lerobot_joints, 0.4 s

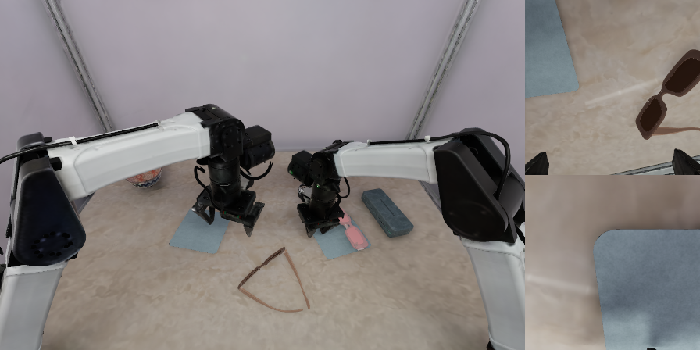R joints 38 127 97 -60 0 22, 333 -140 24, 0 0 -100, 27 -96 0, 35. L joints -51 125 120 -85 0 -31, 267 76 135, -1 1 -100, -34 -94 -1, 89. Camera -87 3 579, 76 0 -64, 0 -100 0
{"right_j1.pos": 38.1, "right_j2.pos": 126.6, "right_j3.pos": 96.9, "right_j4.pos": -59.8, "right_j5.pos": 0.4, "right_j6.pos": 22.4, "right_grip.pos": 37, "left_j1.pos": -50.5, "left_j2.pos": 125.0, "left_j3.pos": 119.6, "left_j4.pos": -85.2, "left_j5.pos": 0.0, "left_j6.pos": -30.9, "left_grip.pos": 94}

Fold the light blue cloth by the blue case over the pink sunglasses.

{"right_j1.pos": 38.1, "right_j2.pos": 126.3, "right_j3.pos": 94.3, "right_j4.pos": -58.6, "right_j5.pos": 0.3, "right_j6.pos": 21.3, "right_grip.pos": 35, "left_j1.pos": -50.5, "left_j2.pos": 125.0, "left_j3.pos": 119.6, "left_j4.pos": -85.2, "left_j5.pos": 0.0, "left_j6.pos": -30.9, "left_grip.pos": 95}
